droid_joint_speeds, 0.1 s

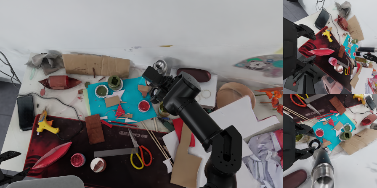R joints 100 -138 -84 -81 -46 46 36, 535 -198 95, 13 28 -95, 92 -40 1, 46. L joints 75 21 38 -144 5 20 -48, 149 312 119, 43 -43 -79, -70 -71 0, 71. Camera 226 -178 1207, 26 4 -96, 15 -99 0

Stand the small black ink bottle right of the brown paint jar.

[0.00, 0.01, -0.05, 0.12, -0.10, 0.01, 0.00, 0.51, 0.00, 0.00, 0.00, 0.00, 0.00, 0.00, 0.00, 0.23]
